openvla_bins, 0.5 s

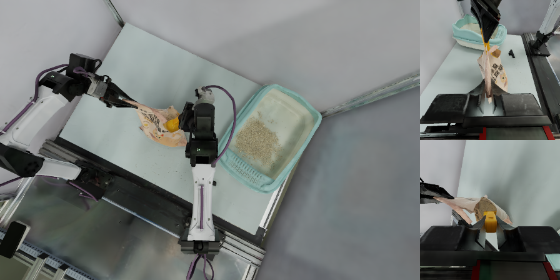R -100 -88 676, -42 -59 69, 84 5 54, 21. L -285 -135 672, 94 32 15, -31 95 -11, 11. Camera 907, 1 -11 -99

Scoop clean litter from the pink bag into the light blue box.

128 127 128 128 127 127 0 128 128 128 128 128 128 0
